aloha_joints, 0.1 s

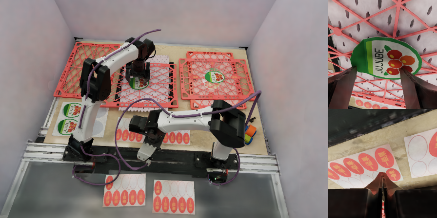R joints 78 98 63 -54 1 -83, 94 -27 53, 0 0 -100, 33 94 0, 0. L joints -30 134 119 -71 -14 -34, 395 107 65, 16 18 -97, 10 -98 -17, 73. Camera -180 -47 867, 46 0 -89, 5 -100 2
[-0.516, 2.340, 2.071, -1.247, -0.242, -0.592, 0.82, 1.364, 1.710, 1.096, -0.946, 0.010, -1.440, 0.00]

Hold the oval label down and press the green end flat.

[-0.472, 2.303, 1.927, -1.058, -0.137, -0.537, 0.85, 1.364, 1.710, 1.096, -0.946, 0.010, -1.440, 0.00]
